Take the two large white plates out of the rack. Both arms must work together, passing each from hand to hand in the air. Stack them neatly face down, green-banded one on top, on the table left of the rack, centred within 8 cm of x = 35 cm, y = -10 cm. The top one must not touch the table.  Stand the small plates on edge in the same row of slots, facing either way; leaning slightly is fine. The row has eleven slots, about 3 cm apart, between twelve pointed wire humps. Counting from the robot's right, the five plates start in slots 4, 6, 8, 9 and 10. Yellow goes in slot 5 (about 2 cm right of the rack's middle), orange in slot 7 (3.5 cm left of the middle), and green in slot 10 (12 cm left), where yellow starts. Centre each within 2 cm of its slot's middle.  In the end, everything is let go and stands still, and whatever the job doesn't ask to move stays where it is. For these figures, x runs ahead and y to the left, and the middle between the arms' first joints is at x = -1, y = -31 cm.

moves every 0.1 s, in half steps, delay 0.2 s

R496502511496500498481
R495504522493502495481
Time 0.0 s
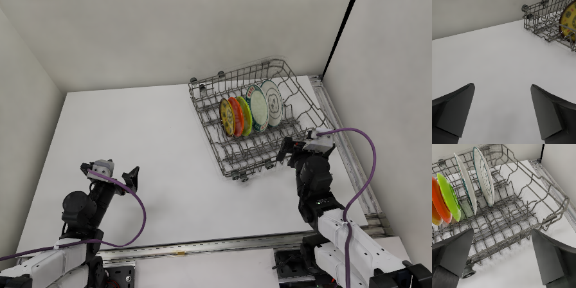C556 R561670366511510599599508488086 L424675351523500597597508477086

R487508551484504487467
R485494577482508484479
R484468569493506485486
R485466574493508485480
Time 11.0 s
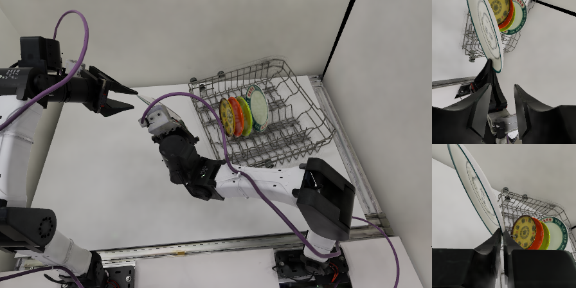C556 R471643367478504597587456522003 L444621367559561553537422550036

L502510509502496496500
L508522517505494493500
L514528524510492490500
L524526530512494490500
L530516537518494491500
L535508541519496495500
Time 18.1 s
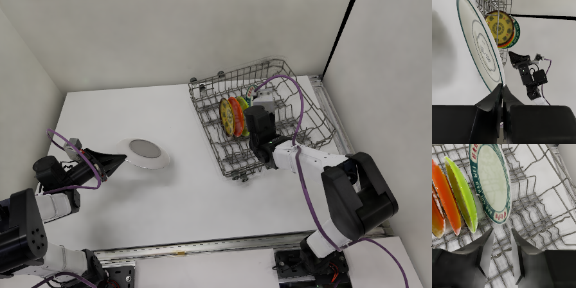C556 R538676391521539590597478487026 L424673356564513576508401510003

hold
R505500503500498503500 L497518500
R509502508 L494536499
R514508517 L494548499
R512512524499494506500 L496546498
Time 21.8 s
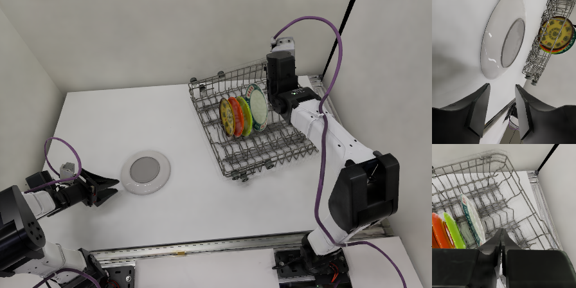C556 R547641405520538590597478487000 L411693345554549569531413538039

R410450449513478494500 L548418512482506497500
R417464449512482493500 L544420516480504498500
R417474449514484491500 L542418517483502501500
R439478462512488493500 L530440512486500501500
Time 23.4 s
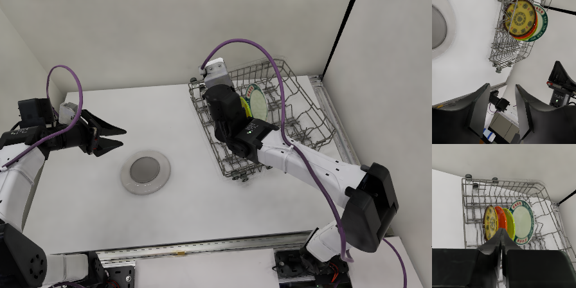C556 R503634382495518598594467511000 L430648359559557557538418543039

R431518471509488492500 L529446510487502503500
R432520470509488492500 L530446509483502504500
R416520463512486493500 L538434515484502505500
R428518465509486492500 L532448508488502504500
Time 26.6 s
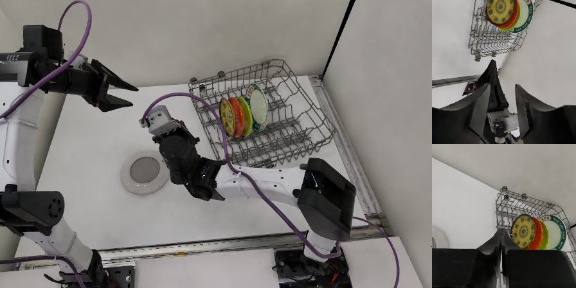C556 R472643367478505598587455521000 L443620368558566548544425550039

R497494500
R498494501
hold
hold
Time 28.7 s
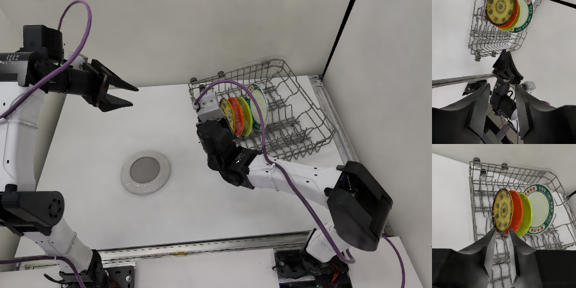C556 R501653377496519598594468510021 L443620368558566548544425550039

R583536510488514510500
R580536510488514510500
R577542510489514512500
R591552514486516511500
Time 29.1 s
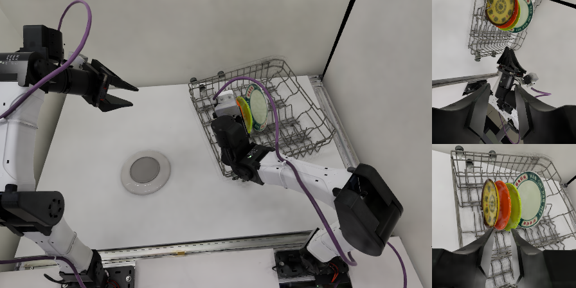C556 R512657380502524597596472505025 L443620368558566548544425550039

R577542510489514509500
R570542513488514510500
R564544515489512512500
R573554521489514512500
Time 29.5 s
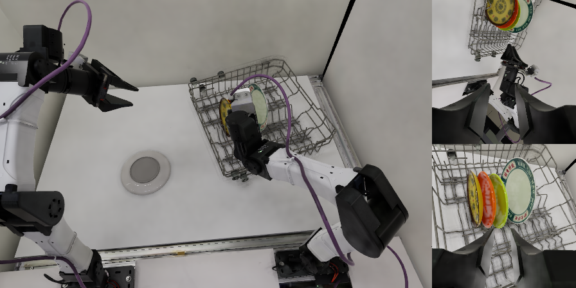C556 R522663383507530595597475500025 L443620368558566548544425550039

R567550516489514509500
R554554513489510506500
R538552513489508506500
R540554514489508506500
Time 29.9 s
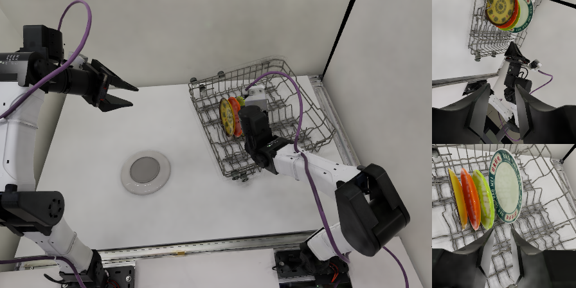C556 R531666387512534593598479495025 L443620368558566548544425550039

R541550513492510506500
R536540510495508507500
R529532507497508505500
R525528505498506504500
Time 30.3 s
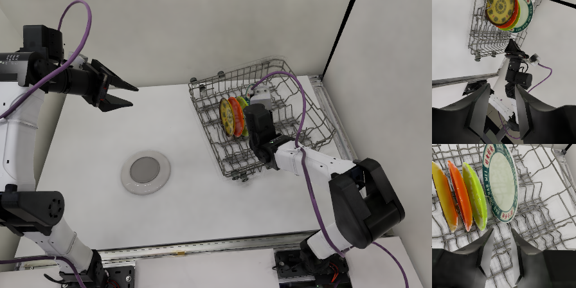C556 R535672390513538591598480494025 L443620368558566548544425550039

R527530504498508504500
R527526504498508504500
R528526506499508506500
R527526504498508504500
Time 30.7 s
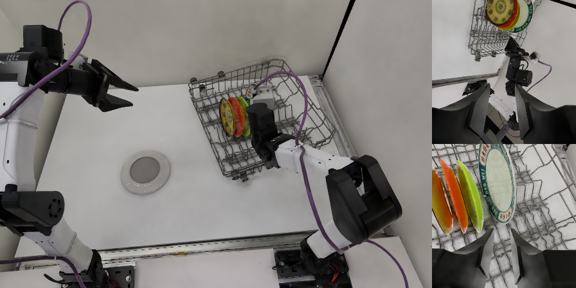C556 R536674391514540591598481494025 L443620368558566548544425550039

R523522502499506506500
R519518498500506503500
R516514497501506504500
R515512496501506504500
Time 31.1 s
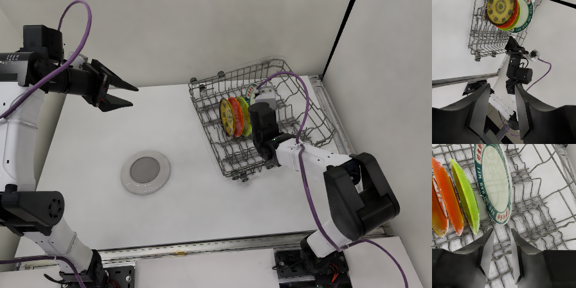C556 R538675392514541590598481493025 L443620368558566548544425550039

R515512496500506503500
R516512495500506503500
R515514496
R512512496
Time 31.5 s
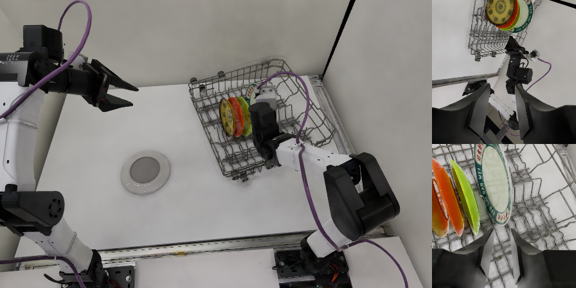C556 R538676392515541590598482492025 L443620368558566548544425549039

R506504498
hold
hold
hold
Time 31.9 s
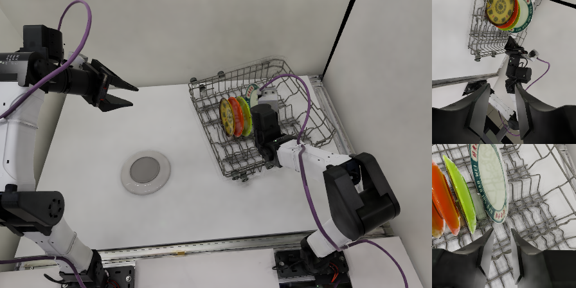C556 R539677392516541590598483491025 L443620368558566548544425549039

hold
R507502505
R510502512500502497500
R513508528502504496500
R514512543501504494500
R511514555
R509500565505500496500
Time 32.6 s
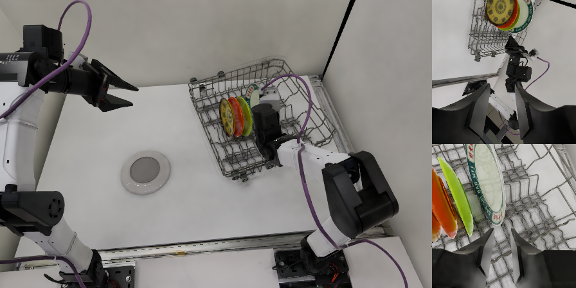C556 R541680393518542589598483489025 L443620368558566548544425549039

R502482563510498500500
R494476556511494501500
R491474540510494500500
R490474532507494499500
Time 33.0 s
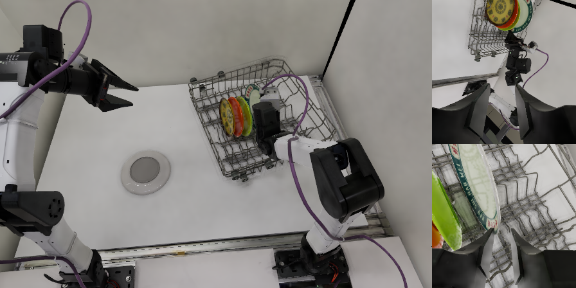C556 R544685400521543588597481486025 L443620368558566548544425549039

R485474525507494499475
R479472522506494501475
R479474519506496498485
R496482514503500495500
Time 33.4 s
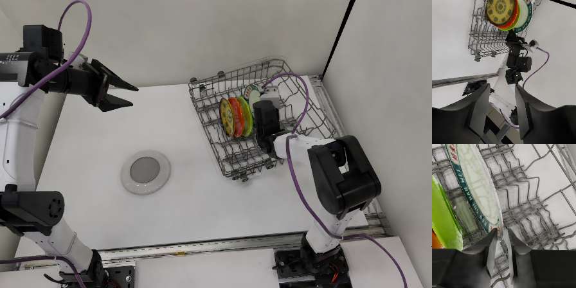C556 R542684402517541589598484489005 L443620368558566548544425549039

R499474511502502493500
R500468513502502493500
R500446513502502493497
R503426513503502495497
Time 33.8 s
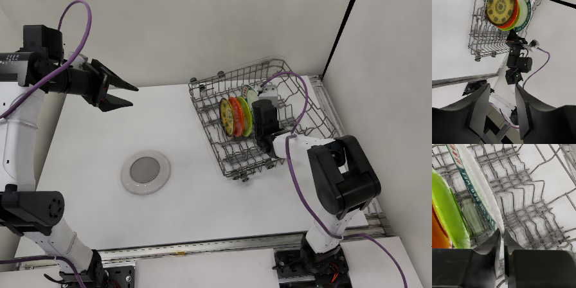C556 R541684402517541589598484489004 L443620368558566548544425549039

R504398512505502493497
R504372512509500495497
R506364511512500496497
R506350511516500497498
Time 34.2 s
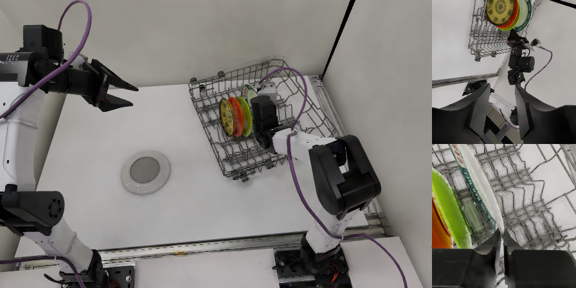C556 R541680402517545587598481491003 L444620368558566548544425549039

R509354508515498496498
R509358505512496496498
R510384502511498494498
R508380501512496496498
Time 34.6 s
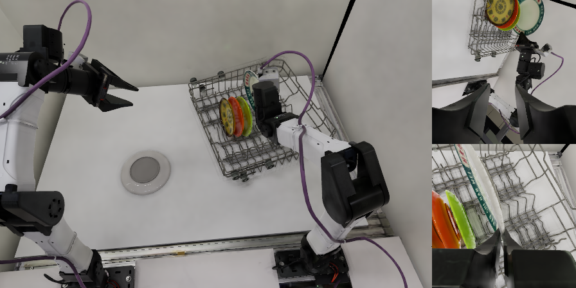C556 R541665404517542589598481491003 L444620368558566548544425549039

R504376499512492496498
R504360502512492496498
R503368500514492499498
R495364494516490497498
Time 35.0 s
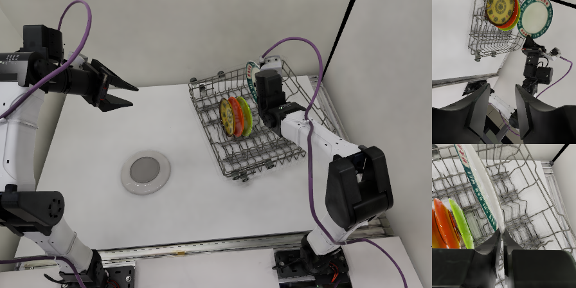C556 R542655404517541590597479492003 L444620368558566548544425549039

R489370486515486496498
R484374487515486496498
R461380475519484495498
R441390462521482494498
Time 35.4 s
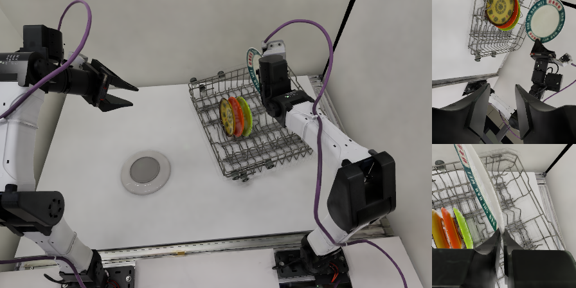C556 R542645405516538591597477493003 L444620368558566548544425549039

R436406459519482495498
R428418455519482495498
R434428456522488495498
R429434450523488494498
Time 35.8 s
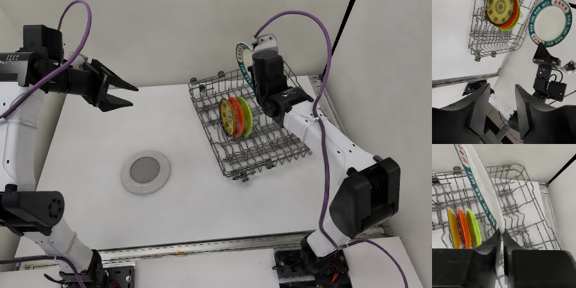C556 R533637401507535593597475502003 L444620368558566548544425549039

R446440459523492497498
R447448460522492498498
R447450460522494498498
R435450455523492497498
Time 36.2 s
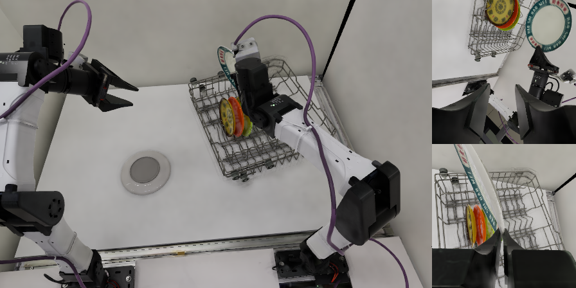C556 R521635395501530595596472508003 L444620368558566548544425549039

R443450458522492498498
R447454460523492500498
R450458461523494500498
R438462455523494500498
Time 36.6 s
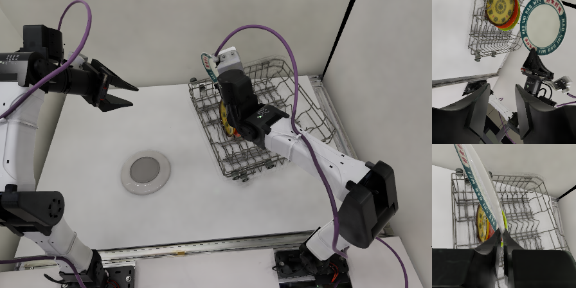C556 R511635389496526596594468512003 L444620368558566548544425549039

R446458462520494502498
R445464464520494502498
R448480467518496501498
R435496460519494498498
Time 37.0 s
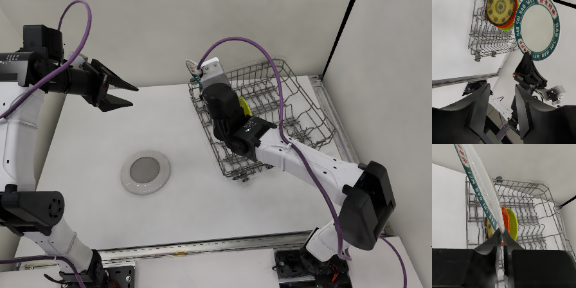C556 R501634383491520597593466516003 L444620368558566548544425549039

R442496467516492497498
R439500469516492497498
R441502471516494497498
R429504463516492497498
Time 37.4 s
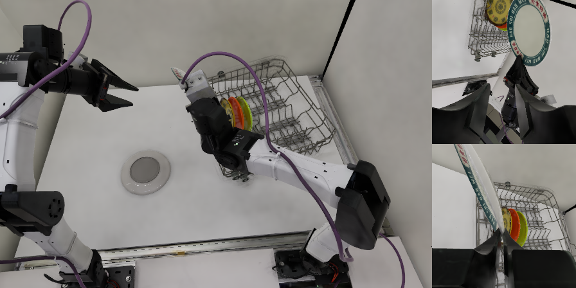C556 R492637378487516598591463518003 L444620368558566548544425549039

R437502466513492497498
R445500470512494498498
R457494476513496500498
R457494476513496500498
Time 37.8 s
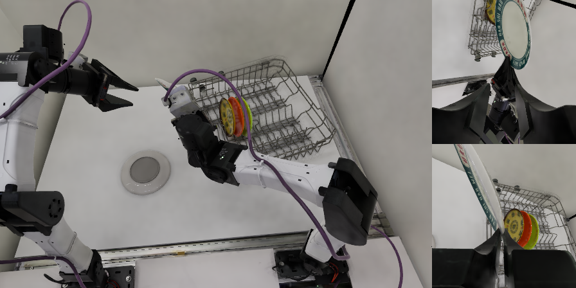C556 R482641373482512598589459521003 L444620368558566548544425549039

R456498474512494498498
R461498477510496500498
R475492485508498501498
R479490486508498501498
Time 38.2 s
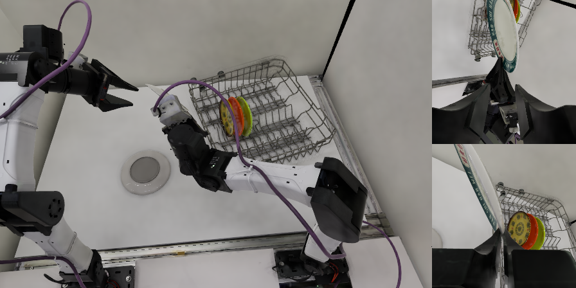C556 R476642370480509598588457522003 L444620368558566548544425549039

R482490487506498501498
R479492486506498501498
R476496483504496499498
R475496485506496498498
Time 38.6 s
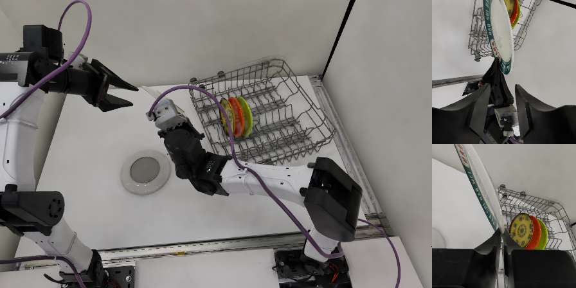C556 R474643369479507598588457522003 L444620368558566548544425549039

R477492485504496499498
R483490488
R487488490
R491486492
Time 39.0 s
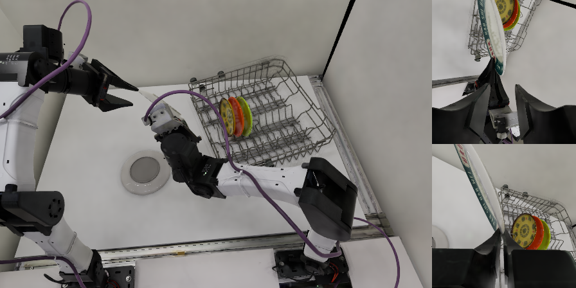C556 R472644368478507597587456523003 L444620368558566548544425549039

R491486492
R491486492
R491486492
R489486493
R492488496
R496490501
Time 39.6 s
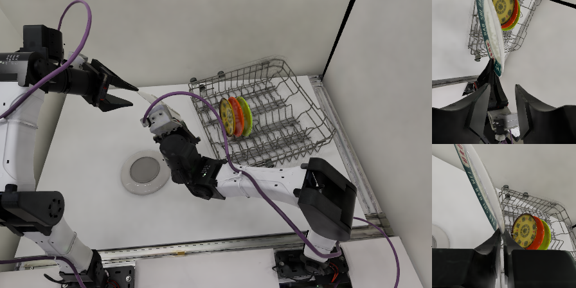C556 R471644367477506597587456523003 L444620368558566548544425549039

R498490501
R498488501
R498488501
R498490501
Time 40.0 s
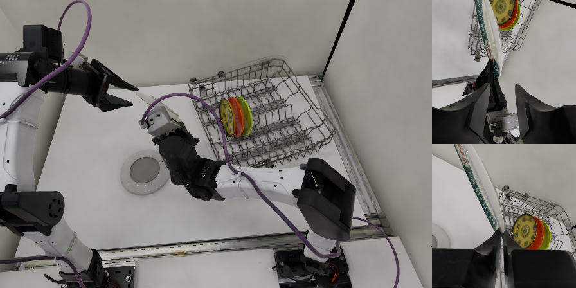C556 R471644367477506597586455523003 L444620368558566548544425549039

R498492501
R500496500
hold
hold
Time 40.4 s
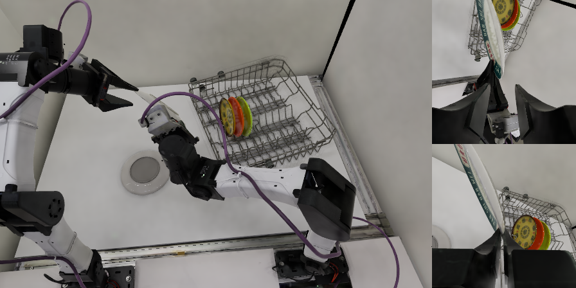C556 R471643367477505597587456523003 L444620368558566548544425549039

L501504502500500497500
L504508505503500495500
L510518510510498490500
L514524511513496487500
L522518518517496486500
L531508529521498485500
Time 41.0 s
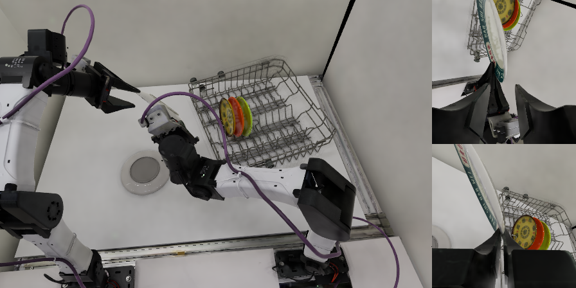C556 R471643367477505597587456523003 L444625369560564547541424551039

L535508536520498489500
L533514538514498491500
L524510530510498497500
L514506524509496498500
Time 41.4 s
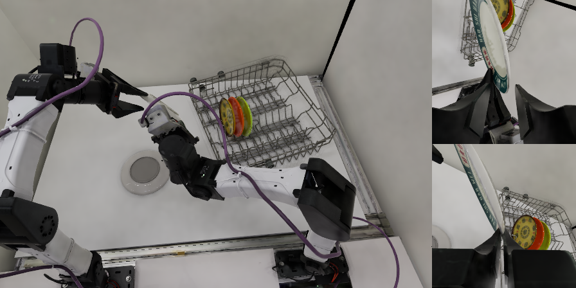C556 R471643367477505597587456523003 L450628372563558552537419546039

L507510518
L501514514
L499516511500496503460
L498514510500496503460
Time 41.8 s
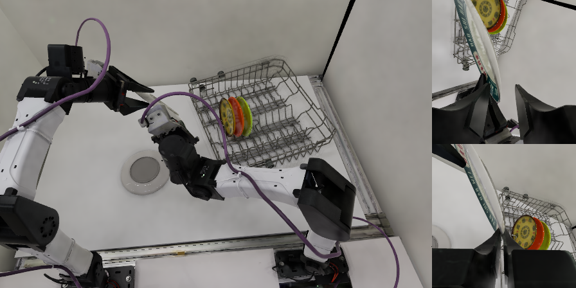C556 R471643367477505597587456523003 L452627374565554554535416542039

L495514507498496504474
R496506498 L496510508
R496506498499496498524 L496510508
R497506497500498500524 L496510508
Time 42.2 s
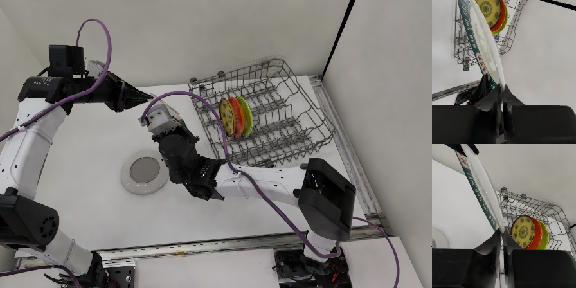C556 R472642367479504598587456521003 L452628374564555554535417543004

R500504487500498500520 L496510508
R504504476 L498510507
R512506454 L498508504
R523508440499502498500 L500506503
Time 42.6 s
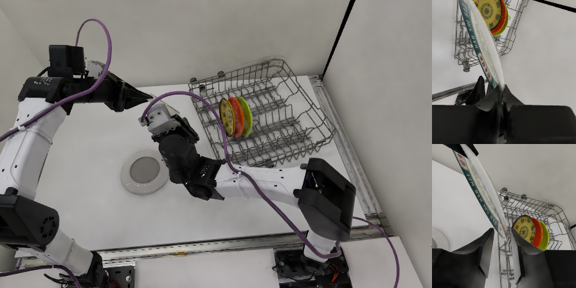C556 R471642367478504598587456521026 L452628375563555554535417543003

R547522449493512501500 L493514498503500497498
R566532470490522503500 L487524493505500496498
R582554509484532503500 L474540480508498494498
R588574532480538501500 L464530468518498491498
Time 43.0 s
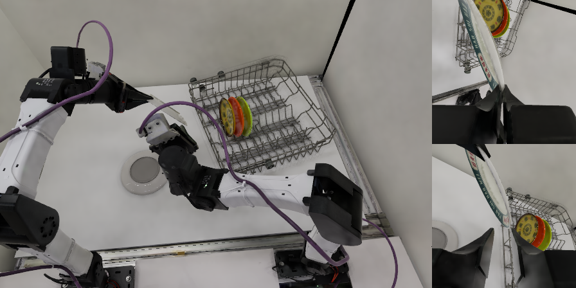C556 R472640358476504597589460523026 L451633375563557553536418545003

R581578543479536499500 L460508466527498489498
R586582552479538499500 L456498468533498486498
R580584551479536499500 L460504473536500487498
R577586551479536499500 L458520470534502485498
